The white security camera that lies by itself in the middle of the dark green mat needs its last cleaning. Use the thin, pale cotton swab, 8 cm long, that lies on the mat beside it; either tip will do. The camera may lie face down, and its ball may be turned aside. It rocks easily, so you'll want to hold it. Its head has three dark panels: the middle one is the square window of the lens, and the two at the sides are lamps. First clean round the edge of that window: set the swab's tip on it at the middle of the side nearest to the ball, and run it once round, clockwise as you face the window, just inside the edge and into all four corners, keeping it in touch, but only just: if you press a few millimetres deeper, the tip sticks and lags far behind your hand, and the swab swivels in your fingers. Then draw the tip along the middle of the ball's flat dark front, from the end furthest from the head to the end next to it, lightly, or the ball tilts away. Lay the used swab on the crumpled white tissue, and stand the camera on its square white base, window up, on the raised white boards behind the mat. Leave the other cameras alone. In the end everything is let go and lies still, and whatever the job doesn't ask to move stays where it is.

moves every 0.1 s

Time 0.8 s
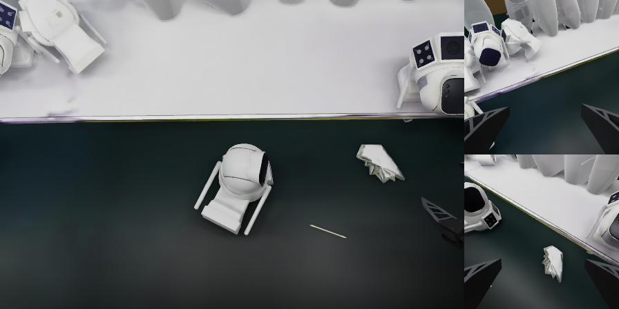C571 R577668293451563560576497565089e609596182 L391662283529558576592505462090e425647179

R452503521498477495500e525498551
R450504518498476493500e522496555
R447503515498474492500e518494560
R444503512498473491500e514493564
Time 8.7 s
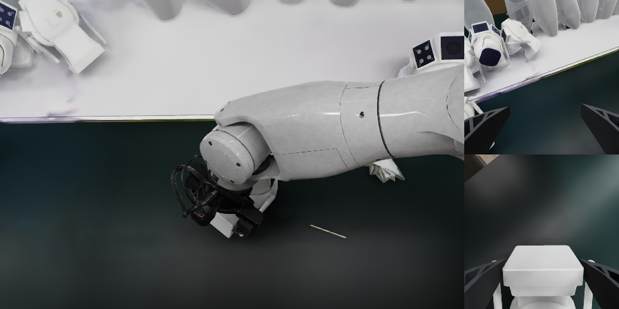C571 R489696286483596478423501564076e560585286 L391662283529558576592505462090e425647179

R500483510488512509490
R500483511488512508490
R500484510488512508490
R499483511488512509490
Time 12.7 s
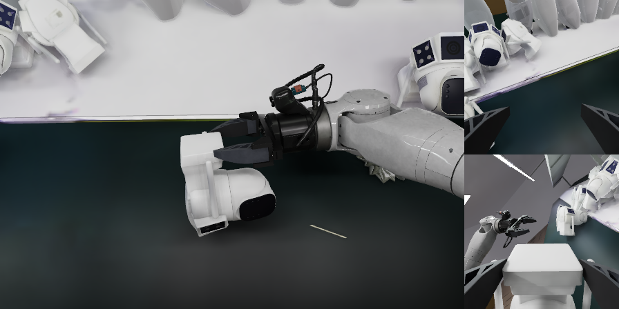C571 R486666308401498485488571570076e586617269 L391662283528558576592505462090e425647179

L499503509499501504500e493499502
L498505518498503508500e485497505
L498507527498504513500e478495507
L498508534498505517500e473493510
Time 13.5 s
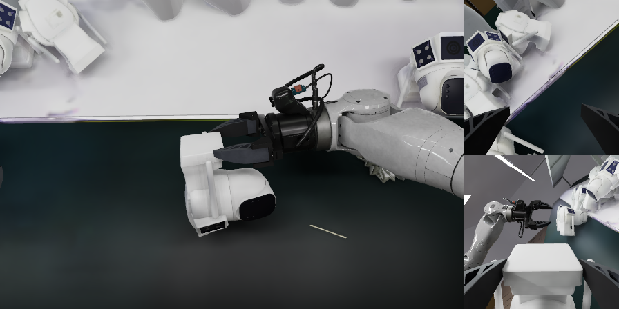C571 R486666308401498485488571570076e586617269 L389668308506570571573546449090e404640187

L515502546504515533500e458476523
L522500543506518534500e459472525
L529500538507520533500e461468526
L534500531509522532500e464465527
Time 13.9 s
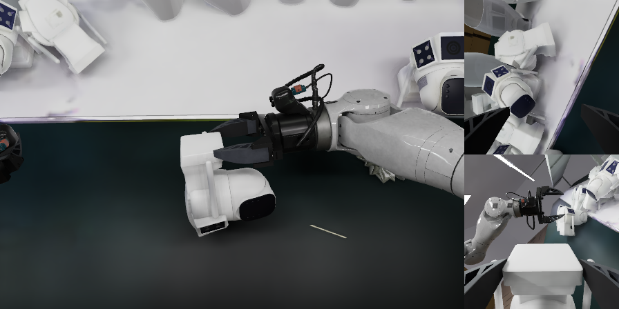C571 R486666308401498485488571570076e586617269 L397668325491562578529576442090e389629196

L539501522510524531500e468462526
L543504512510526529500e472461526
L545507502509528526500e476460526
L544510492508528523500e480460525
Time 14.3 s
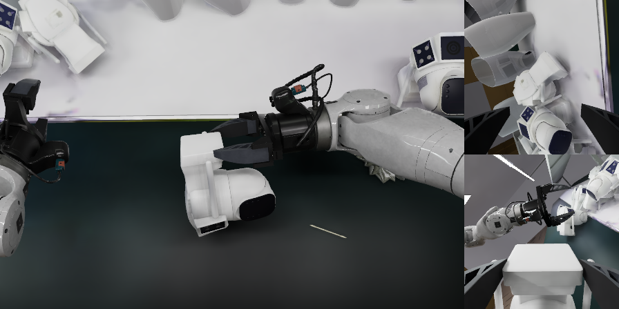C571 R486666308401498485488571570076e586617269 L413669330500548588476585454090e378614205

L541513483507527520500e485461523
L536514476505525517500e488463521
L530514473503523514500e492466519
L523513472502520511500e495471516
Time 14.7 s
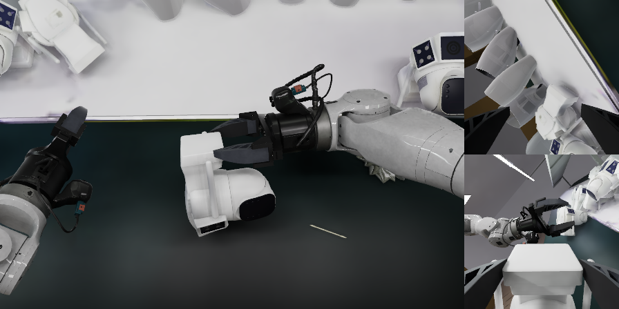C571 R486666308401498485488571570076e586617269 L428674322520543588445579474090e373600213

L517511474502517508500e497476512
L512510478501512506500e498482509
L505507486499507504500e499489506
L501499497500503501500e500495502
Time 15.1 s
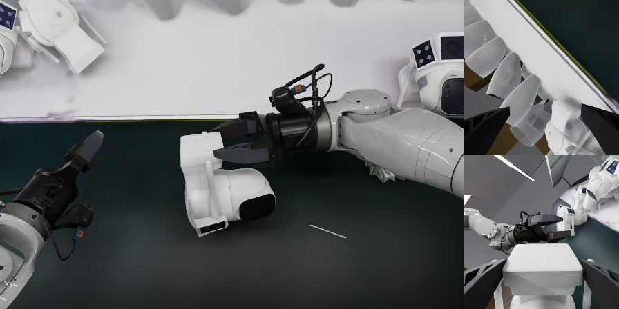C571 R486666308401498485488571570076e586617269 L432677315530544585436575483090e372594216

hold
L501504497
L501502498
hold
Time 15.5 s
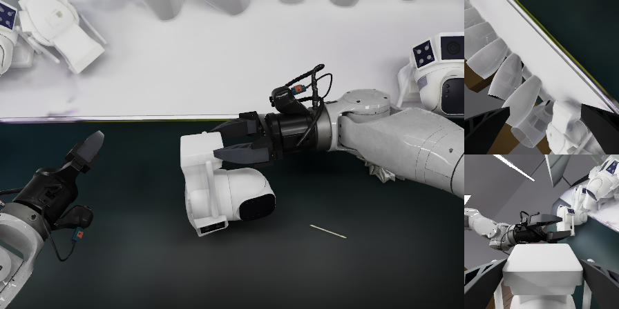C571 R486666308401498485488571570076e586617269 L432677314531545584436575483090e372594216

hold
L501498502502501500500e500503499
L504495505505504500500e500506497
L508491509508508499500e501509497
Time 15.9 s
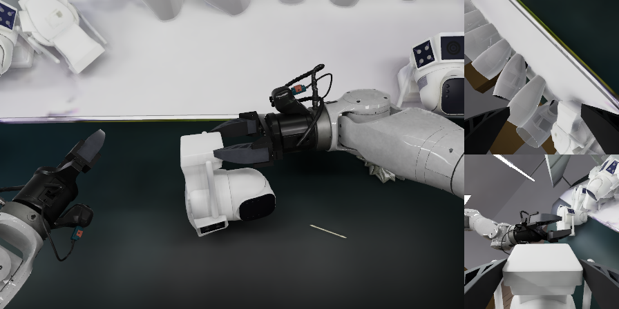C571 R486666308401498485488571570076e586617269 L434676315534541585436576490090e372595216

L513486512511511498500e501513497
L518483512514515498500e502517498
L524483509515519498500e503520500
L529485504515522498500e504523504
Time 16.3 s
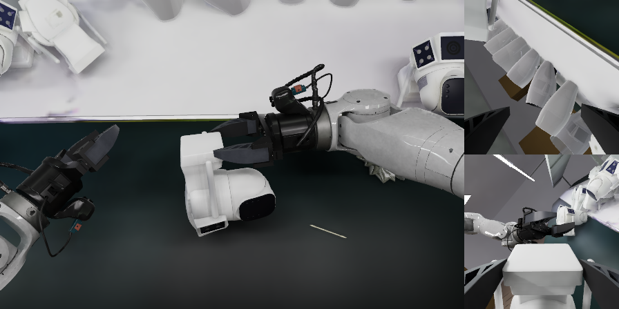C571 R486666308401498485488571570076e586617269 L443671318556524579439576520090e373602216

L535487498514525497500e506524509
L538492491512528498500e507525514
L538496487510530499500e509524519
L535500482508530499500e510521524
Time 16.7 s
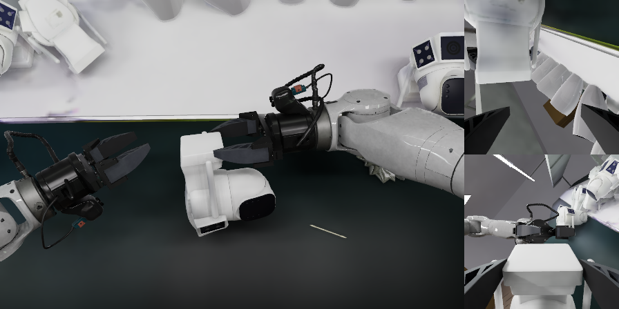C571 R486666308401498485488571570076e586617269 L458669311585513551457572554090e376611221

L530502480506530500500e510517528
L524504479504529502500e511513529
L516504483502526503500e510509529
L510505485500522503500e510505527
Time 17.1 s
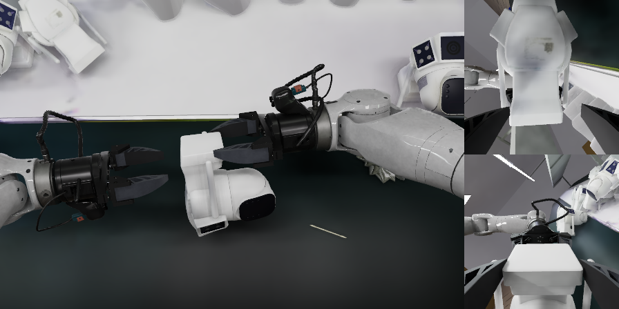C571 R486666308401498485488571570076e586617269 L467672301598514514480570568090e380615232

L505504489500518504500e508502523
L503502493499513503500e506501518
L501500498500507502500e504500511
L501500500500503501500e502500505
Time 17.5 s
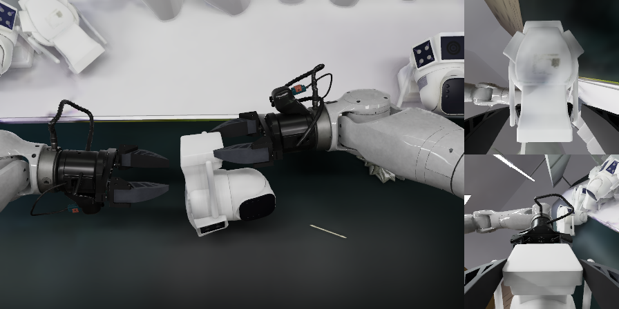C571 R486666308401498485488571570076e586617269 L468674298598518499488570570090e382616238

hold
hold
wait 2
L506501499500500500486
L512502499500500500486
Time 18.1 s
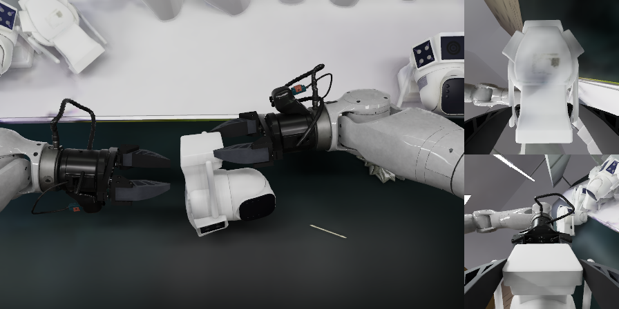C571 R486666308401498485488571570076e586617269 L469674298598518498488570570081e382616238

L513502498500500500491
L513502498
L514503498
L513503498
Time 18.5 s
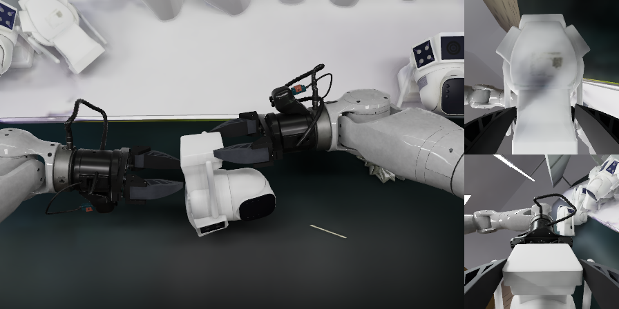C571 R486666308401498485488571570076e586617269 L474674298598519498488570571076e383618239

L512503498
L511502498
L511502498
L510502498
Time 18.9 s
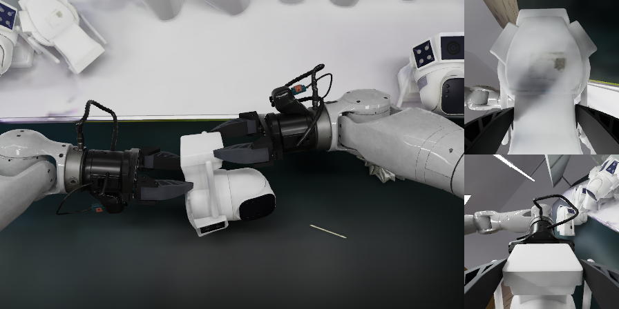C571 R486666308401498485488571570076e586617269 L478675298598519498488570571076e384619240

L509502498
L508502498
L508502498
L507502498
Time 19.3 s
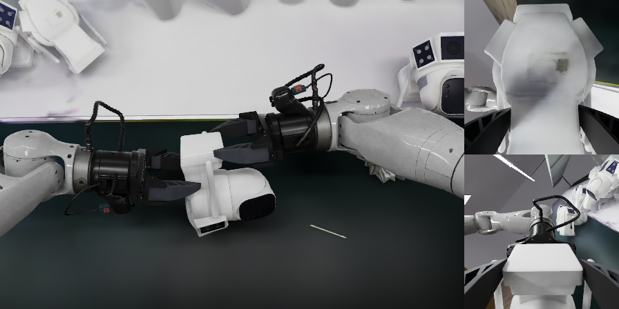C571 R486666308401498485488571570076e586617269 L481676298598519498488570571076e385620241

L507502498
L506502499
L505501499
L504501499
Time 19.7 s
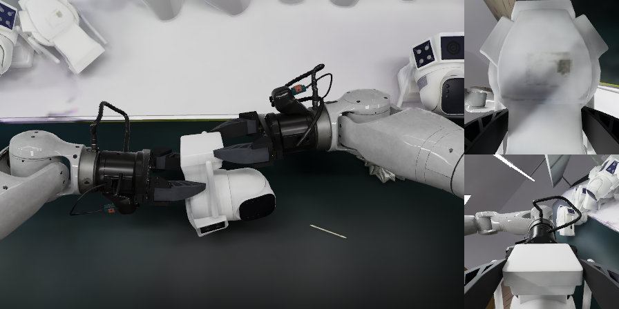C571 R486666308401498485488571570076e586617269 L483676298598518498488570571076e385621241

L504501498
L505501498
L505502499
L505502499
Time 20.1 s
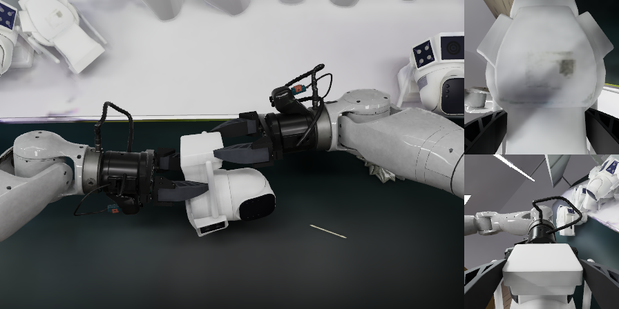C571 R486666308401498485488571570076e586617269 L485676298598518498488570571076e386621241

L505502499
L504502499
L504501498
L505501498
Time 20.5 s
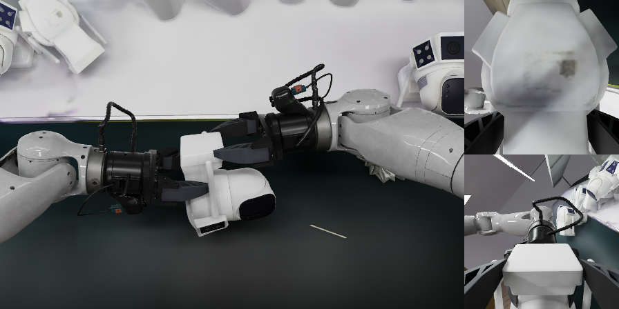C571 R486666308401498485488571570076e586617269 L486676298598518498488570571076e386622242

L505502498
L503501499500501500460
L501501499500500500460
L500500500500500500460
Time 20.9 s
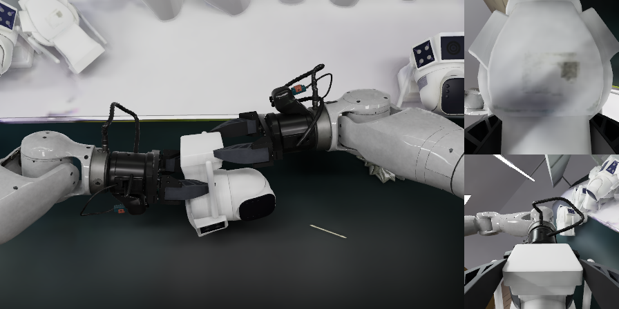C571 R486666308401498485488571570076e586617269 L487677298598518498488570571065e387622242

L500500499500500500460
L500500499500500500460
hold
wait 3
R500500500500500500514
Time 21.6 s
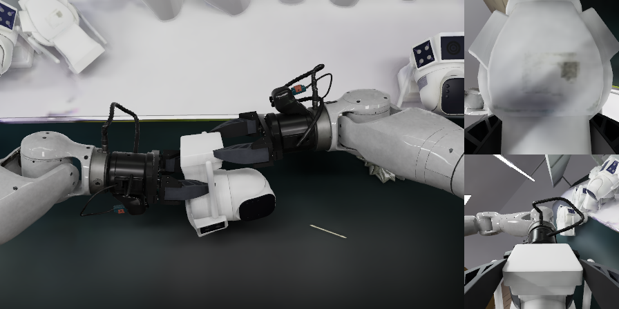C571 R486666308401498485488571570077e586617269 L487677298598519498488570571065e386622242

R500500500500500500514
R500500500500500500513
R500502499 L501498502
R500502499 L501498502
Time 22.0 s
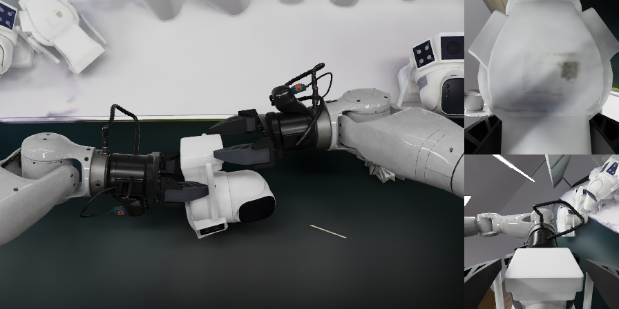C571 R486666308401497485488571570089e586617269 L487678297598519498488570570065e386622242

R500502499 L500498502
R500502499 L500498502
R506501501 L500498501
R512499502
R515499504
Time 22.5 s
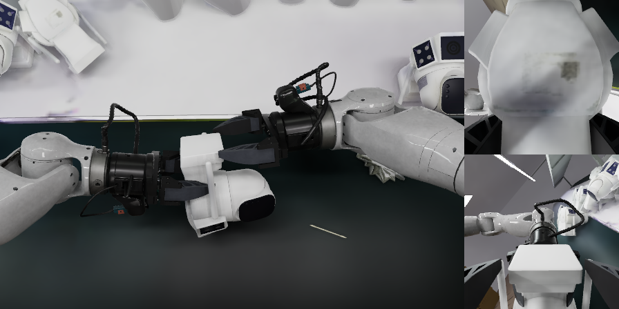C571 R489665308401497485487571569089e587616268 L487677297598519498488570571065e387622242

R512499504
R519489503
R529479502
R536472505
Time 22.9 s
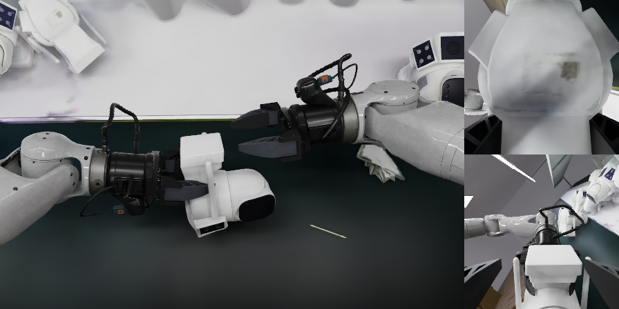C571 R498660310401497485487571569089e591613267 L487677297598519498488570571065e387622242

R536471505
R522482504
R508494502
hold
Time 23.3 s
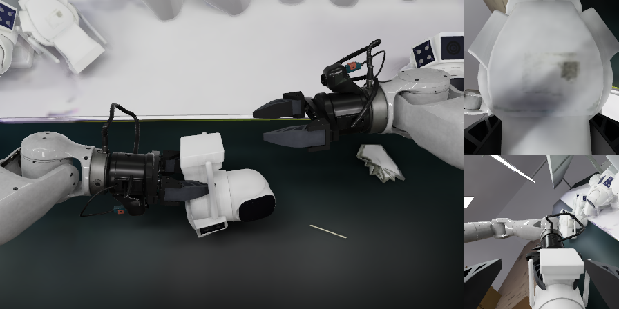C571 R505654311401497485488571570089e596609264 L487677297598519498488570571065e387622242

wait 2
L500500502e500500500
L500499508499497500490e500500500
L500500516497493500490e500500500
L498500523495490501490e499499500
L496501528493487501490e499499499
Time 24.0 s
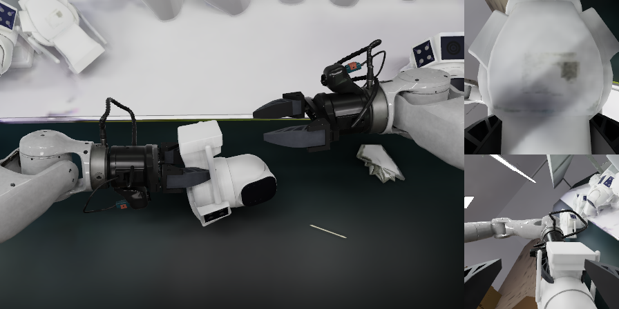C571 R505654311401497485488571570089e596609264 L487676305598518508481574565065e387622242

L493501533491485501490e499499499
L491503535489484502490e499499499
L488506536487483502490e499499499
L485508535485482502490e499498499
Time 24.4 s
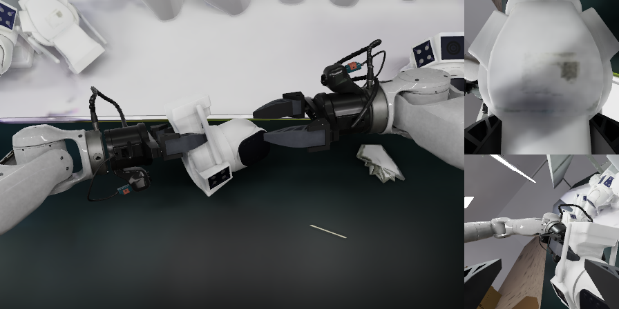C571 R505654311401497485488571570089e596609264 L482677320593522528467583545065e386622242

L482511533483482502490e498498499
L481512530482483502490e498498499
L480514525481484502490e499498500
L480516519479485502490e498498499
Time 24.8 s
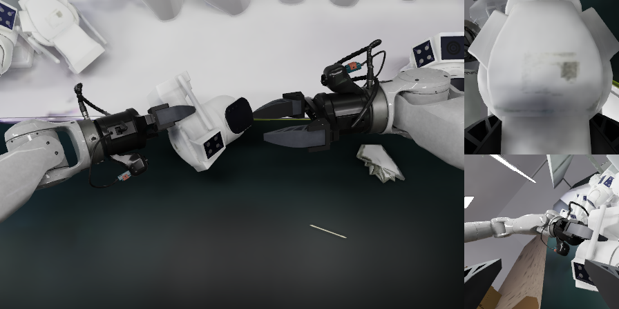C571 R505654311401497485488571570089e596609264 L475682331584534542458590511065e386621242

L481517512477487501490e498498499
L484515504477489500490e498498499
L486514497477491500490e498497499
L490511491477493499490e498497499
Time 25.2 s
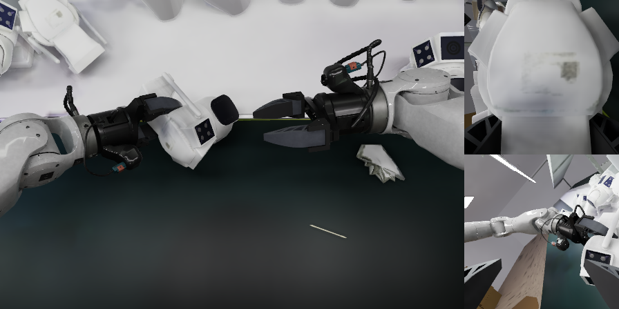C571 R505654311401497485488571570089e596609264 L469689332578547541461588473065e385620241

L495507486477496497490e499498500
L498503482478499496490e499498500
L499500480480500496490e499498500
L500496478481501496490e499498499
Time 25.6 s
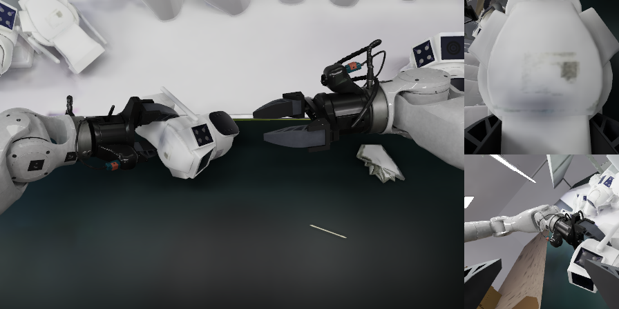C571 R505654311401497485488571570089e596609264 L469690324581553527468577446065e385619241

L503492477483503495490e499498499
L505489477485504494490e499499500
L504489477487505495490e499499500
L503487480489505495490e499498500
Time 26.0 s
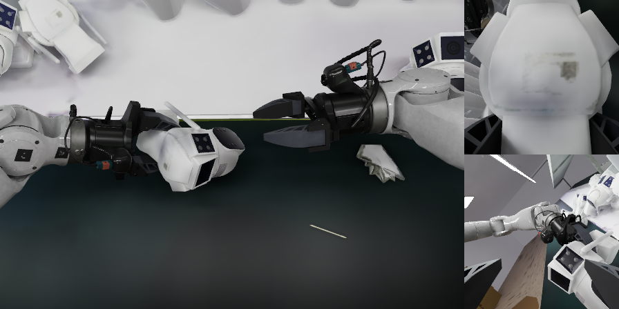C571 R505654311401497485488571570089e596609264 L471685315586550512471567432065e384619241

L503487482491505495490e499498500
L502487485493505496490e499499500
L500490488495504497490e499499499
L500492492496503497490e499499499
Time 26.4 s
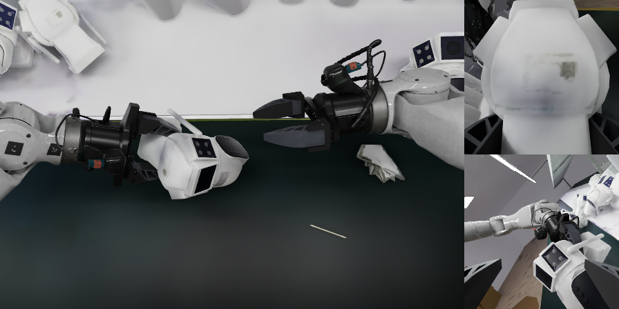C571 R505654311401497485488571570089e596609264 L472680309589545502471562427065e384618241

L500497494498502498490e500500500
L499499498e500500499
hold
L499501498
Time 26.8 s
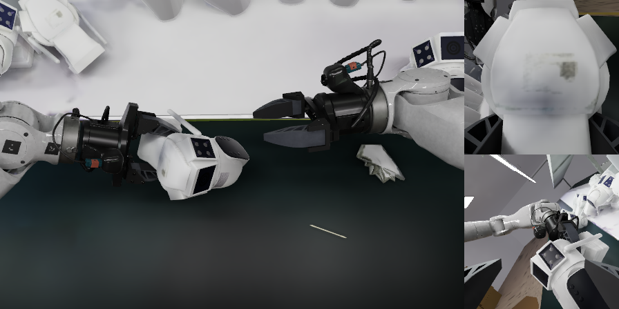C571 R505654311401497485488571570089e596609264 L472679309590543501471562427065e384618241

L500502497
L500502497
L499502498
hold
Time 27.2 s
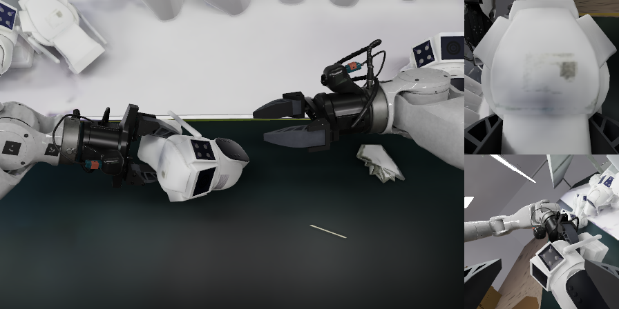C571 R505654311401497485488571570089e596609264 L472679308590543501471562427065e384618241

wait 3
R499503498e501501499
R499510494500501498500e502505495
R499521488500501497500e505510490
R501529483500502496500e507515484
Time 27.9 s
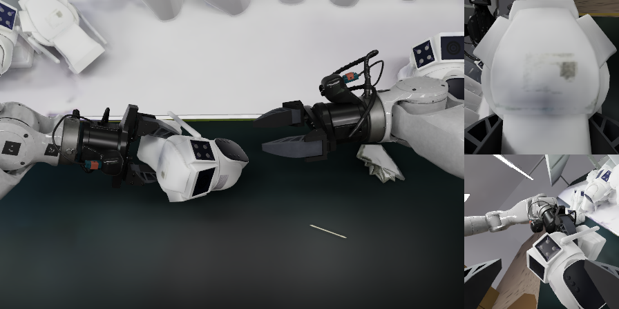C571 R505660308401501486491571570089e597611261 L472679308590544501471562427065e384618241

R501536479501503494500e509518479
R504540476502504492500e511518473
R506543473503505491500e512518469
R511546472504506489500e513516465
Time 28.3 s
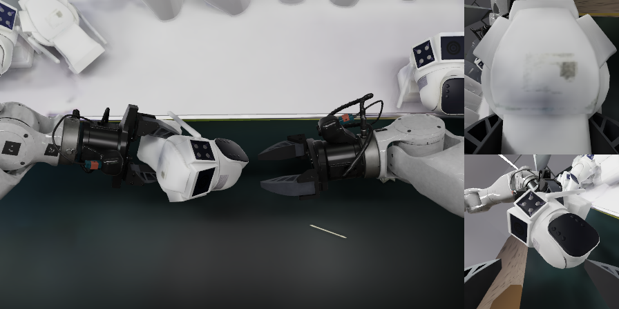C571 R507678297401515491504568573089e602618250 L472679308590544501471562427065e384618241

R515547472505506487500e514512462
R521545473507506486500e514508460
R526542475509506484500e514503460
R531539477511505482500e514497460
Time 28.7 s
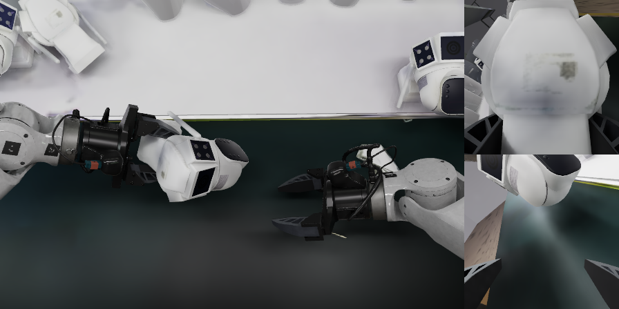C571 R517697287407537502524555580089e608621235 L472679308590544501471562427065e384618241

R535534480512504482500e513492463
R537528483512503481500e512488467
R537522486513501481500e511484472
R535515489514499482500e509482477
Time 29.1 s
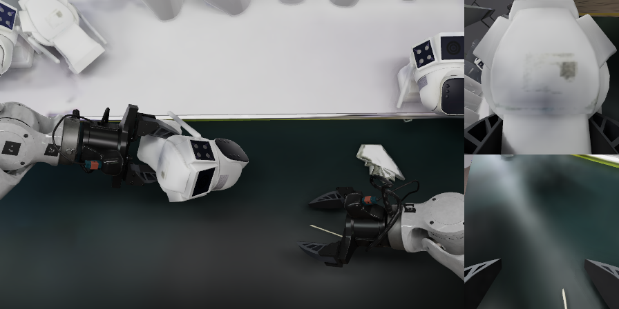C571 R532709281421559514537529588089e613616223 L472679308590544501471562427065e384618241

R532510492513498484500e508482481
R527505494512497486500e507483486
R522502497511497489500e505484490
R516499498509497491500e504487493
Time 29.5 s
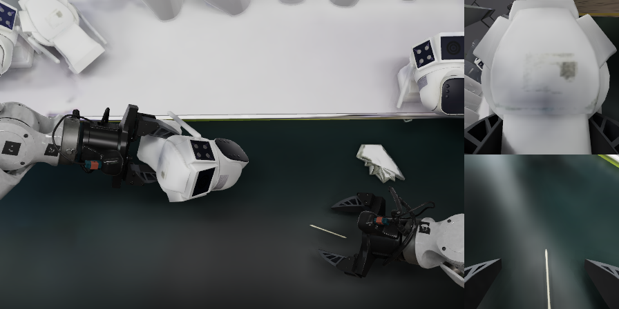C571 R542711279431569521537508592089e615610218 L472679308590544501471562427065e384618241

R511499499506497493500e503490495
R505498499504498497500e502494498
R502499500e501497499
hold
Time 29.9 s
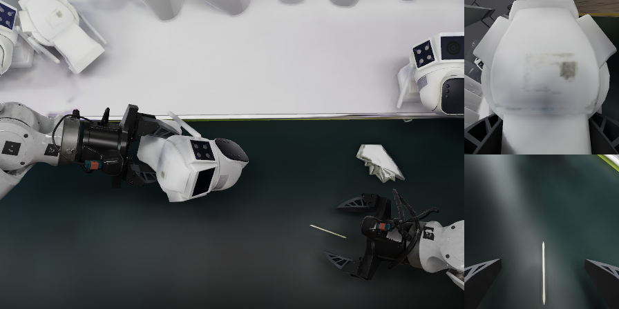C571 R545710279435572524535500594089e616607216 L472679308590544501471562427065e384618241

hold
hold
hold
R500503500500500500460
R500506500500500500460
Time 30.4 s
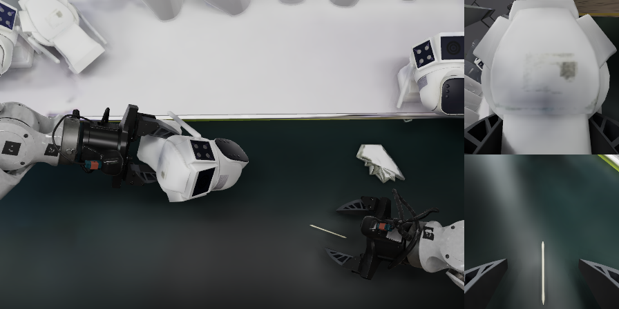C571 R545711279435572524535500594067e616607216 L472679308590544501471562427065e384618241

R500505500500501500460
R500505500500501500460
R500505499499500500470
R499506498499500500486
